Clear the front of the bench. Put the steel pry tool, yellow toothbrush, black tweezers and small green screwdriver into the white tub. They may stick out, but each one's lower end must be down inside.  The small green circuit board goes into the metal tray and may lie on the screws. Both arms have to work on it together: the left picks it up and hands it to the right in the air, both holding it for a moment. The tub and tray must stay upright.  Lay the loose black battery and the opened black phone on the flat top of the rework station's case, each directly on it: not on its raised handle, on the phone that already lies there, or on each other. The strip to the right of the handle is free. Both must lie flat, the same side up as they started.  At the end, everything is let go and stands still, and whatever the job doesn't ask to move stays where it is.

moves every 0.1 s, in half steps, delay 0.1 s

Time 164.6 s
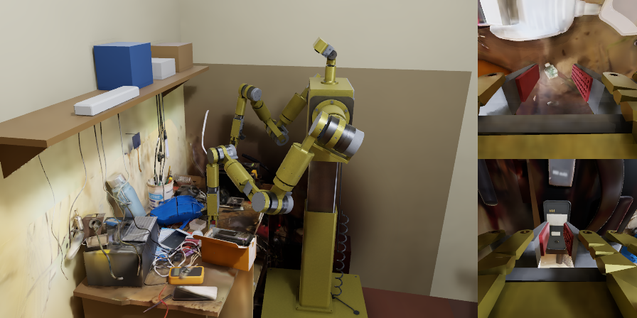C520 R493686774483598503479500402023e548655801 L476728637500600499506501600050e524663584

L493496495500480500492
L495498495500482500492
L495498497500484500492
L495498497500486500492
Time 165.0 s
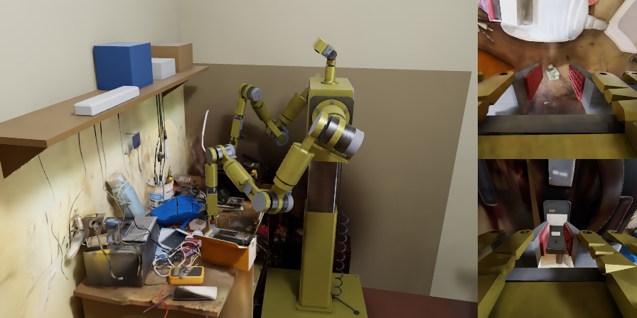C520 R493686774483598503479500402023e548655801 L475727636500600499490501599039e525663586

L495498497500486500492
L498498498500488500492
L498498498500490500495
L495498497500490500492
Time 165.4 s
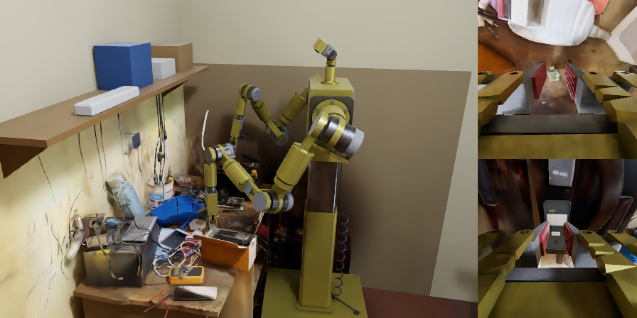C520 R493686774483598503479500402023e548655801 L474726635500600499481501598029e525664586

L495498497500490500492
L498498500500494500495
L498500498500492500500
L498500498500490502500
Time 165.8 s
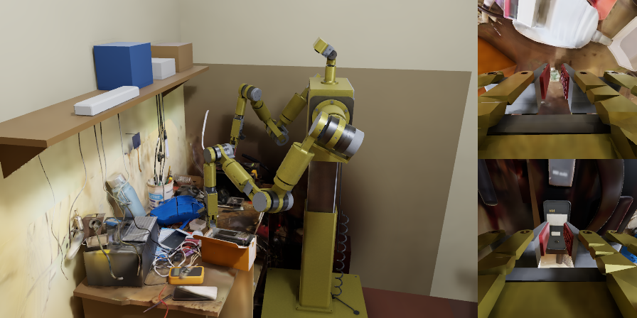C520 R493686774483598503479500402023e548655801 L473726635500600499474501596017e525664587

L498498498500490500500
L498498498502490500500
L497498496500490500500
L497498496500490500500
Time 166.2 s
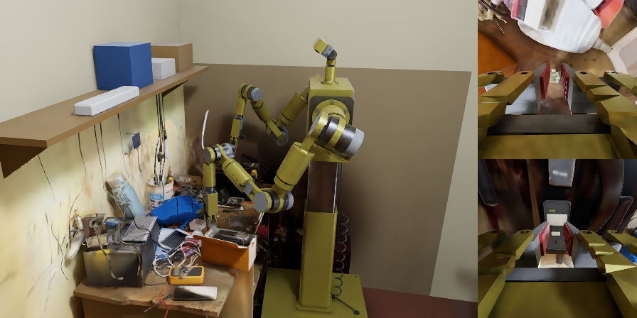C520 R493686774483598503479500402023e548655801 L473726634500600499466500594017e526664587

L496498499500490500500
hold
Le497498490
Le497498490
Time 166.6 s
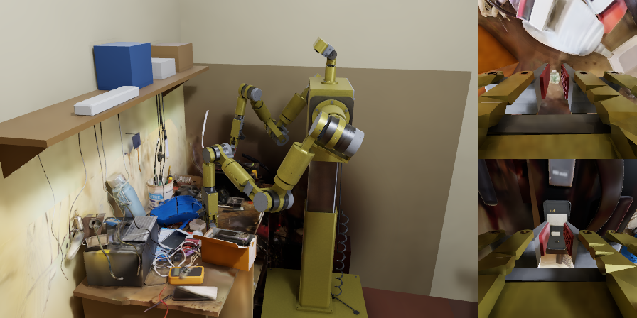C520 R493686774483598503479500402023e548655801 L473726634500600499461501592017e526664588

hold
hold
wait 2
L500504500
L500506498
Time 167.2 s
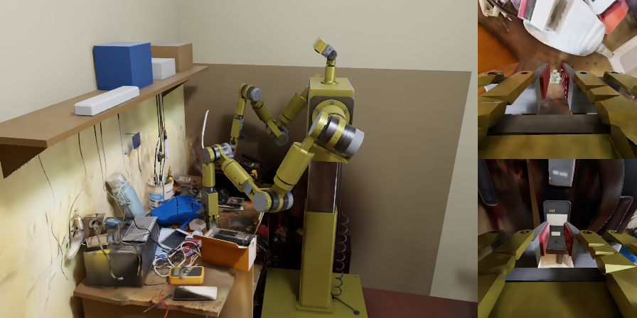C520 R493686774483598503479500402023e548655801 L472726633500600499461501592017e525664587

L500506498500498500500
L500506498
L500506498
L500504498
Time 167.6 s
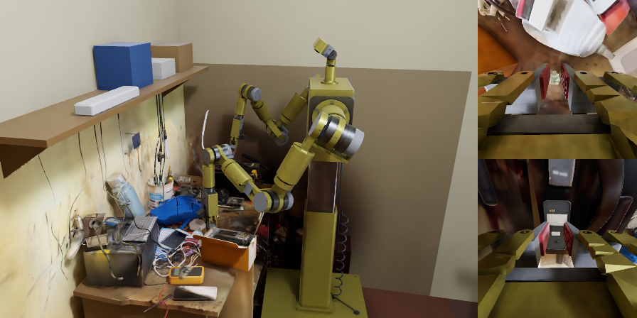C520 R493686774483598503479500402023e548655801 L472727633500600499461501592017e525664587

L500504498500498500500
L500506498
L500504500
L500504500
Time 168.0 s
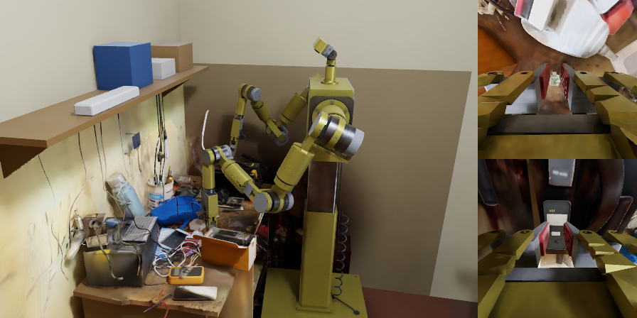C520 R493686774483598503479500402023e548655801 L472728633500600499460501592017e526664587

L500504498500498500500
L500504498
L500504498
L500506498
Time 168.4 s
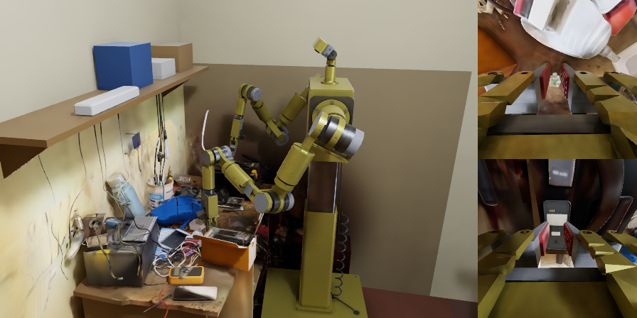C520 R493686774483598503479500402023e548655801 L472728633500600499459501591017e526664587

L500506500500498500500
L500504500
hold
hold
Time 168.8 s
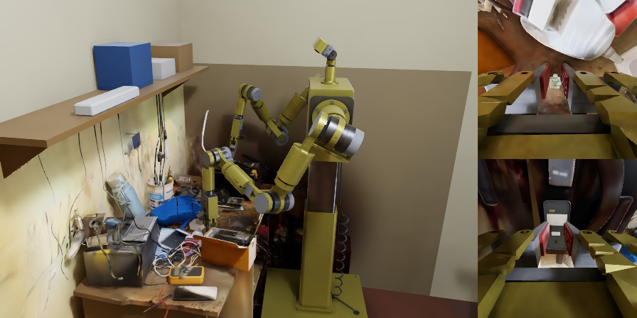C520 R493686774483598503479500402023e548655801 L472729633500600499459501591017e526665587

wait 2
L500504500
L502508500
L502506500
hold
L500502500
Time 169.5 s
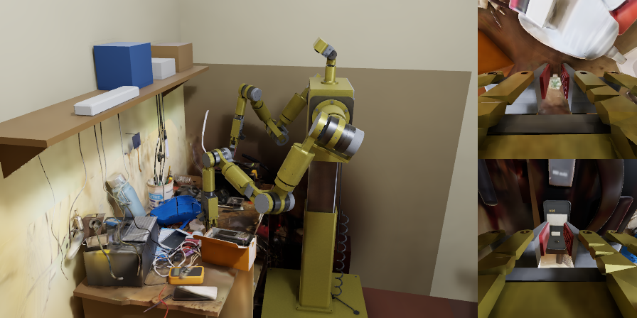C520 R493686774483598503479500402023e548655801 L472730633500600500458500591017e527665586

L500502500500500500495
L500500500500500500495
L500500500500500500495
L500500500500500500494
L500502500500500500495
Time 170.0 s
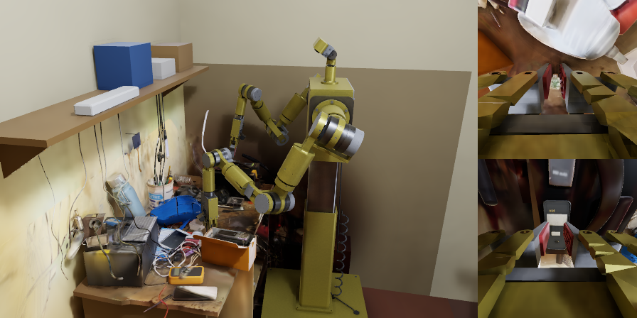C520 R493686774483598503479500402023e548655801 L472731633500600500458500591012e527665586

L498500500500500500495
L500500500500500500495
L500500500500500500495
L500500500500500500495
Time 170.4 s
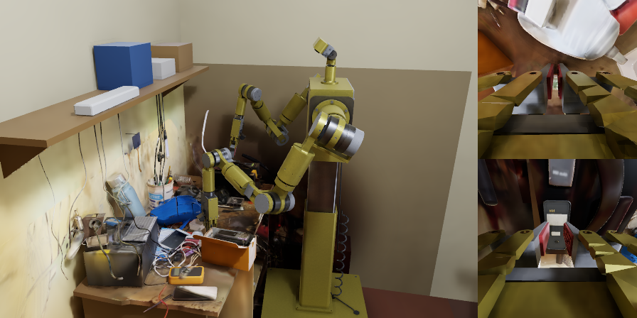C520 R493686774483598503479500402023e548655801 L472731633500600500458500591007e527665586

L500496500500500500506
L502490502
L505482503
L505476503
L501482504
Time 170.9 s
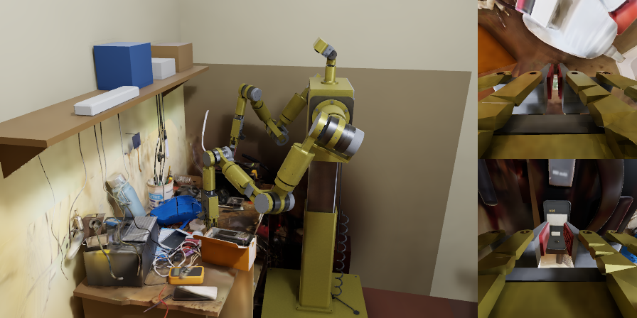C520 R493686774483598503479500402023e548655801 L473729632500600499458501591007e527665587

L498492502
hold
hold
hold
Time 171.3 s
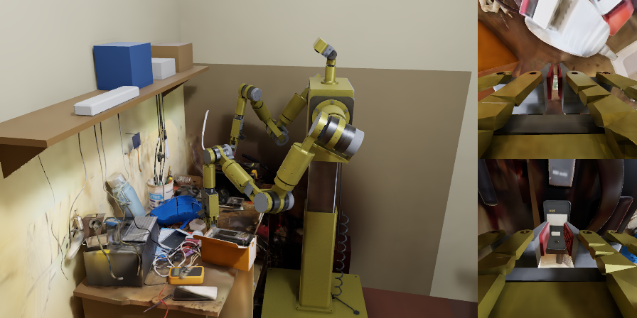C520 R493686774483598503479500402023e548655801 L473727633500600499458501591007e526664587

L501496504502496500500e500500500
L502482512504488499500e497496505
L501464524508480497500e492492511
L501446534514472496500e488488518
L502430542517464494500e487484522
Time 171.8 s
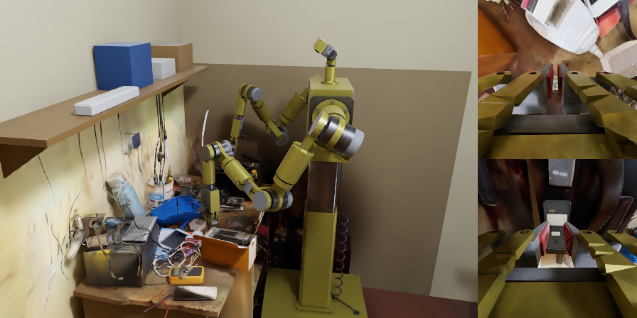C520 R493686774483598503479500402023e548655801 L473721637502600504447498585007e525663589

L505420548517462492500e483480525
L507410550517460492500e482476527
L511402549519458489500e482476529
L512404545518458487500e484476529
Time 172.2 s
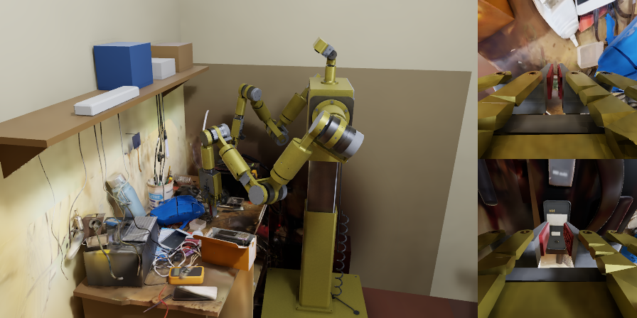C520 R493686774483598503479500402023e548655801 L475703646505598518423493564007e521659594

L514402540518460487500e484474529
L517408534516466488500e486476528
L518418530514470488500e488476526
L516428524512474488500e489478524
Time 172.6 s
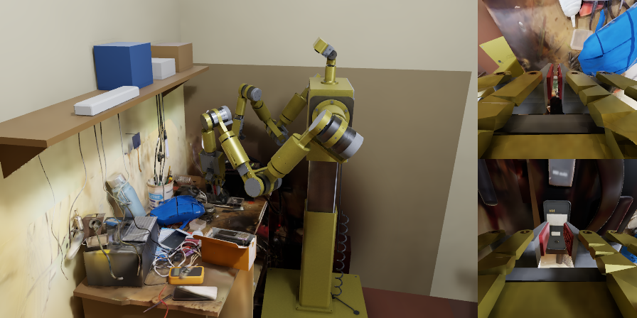C520 R493686774483598503479500402023e548655801 L479683654508595532407495537007e518654600

L512442516509480491500e491480520
L512456512507484493500e494486513
L507474507503492495500e497492508
L502492502e499496504
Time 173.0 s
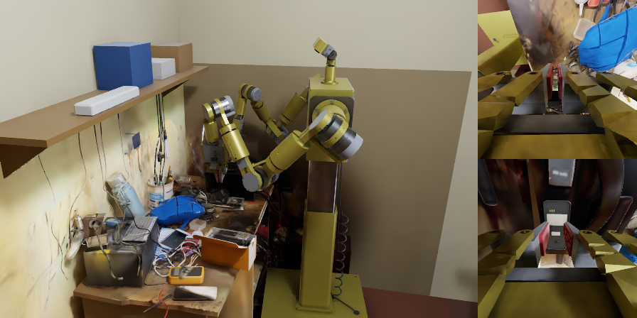C520 R493686774483598503479500402023e548655801 L482673657509592539403500524007e517650604

hold
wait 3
R484488476492498503500e493494493
R458460429477494509500e479482479
R457452421475494510500e477478477
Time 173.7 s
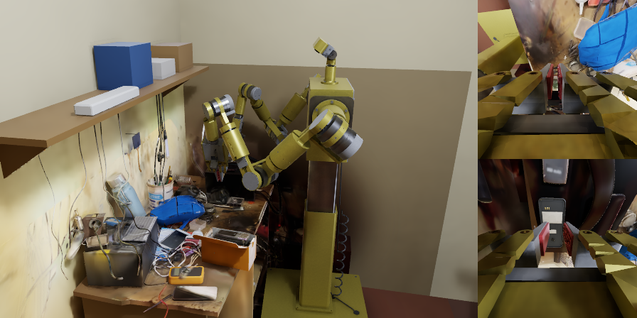C520 R491684769481598498480494402023e547654800 L482671658509592539403500523007e516650604

R478474461489498506500e486488488
R495494493
hold
hold
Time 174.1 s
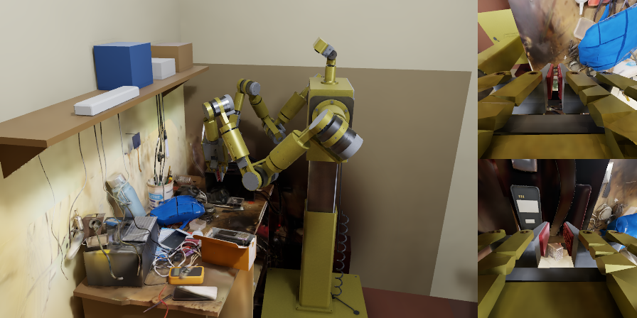C520 R486679762477597490482486403023e544652797 L482671658509592539403500523007e516650604

hold
R499504490496498499500e502502498
R496512458490494499500e505508491
R492518418480492501500e512518482
R494522384470490500500e518526473
R496522355462488501500e524532466
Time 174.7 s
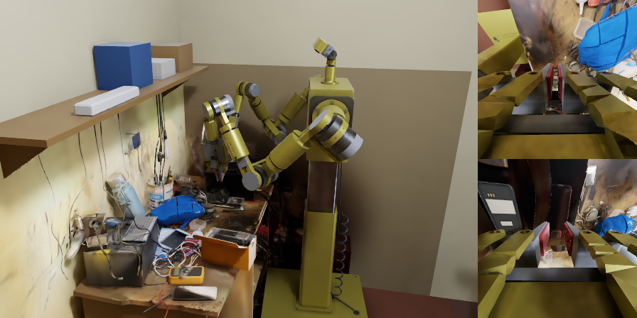C520 R485681752477596481486478404023e545654795 L482671658509592539403500523007e516650604

R499514335456488502500e529536460
R505502324452490501500e530536455
R507486321447492499500e532534455
R510472329447496497500e536534453
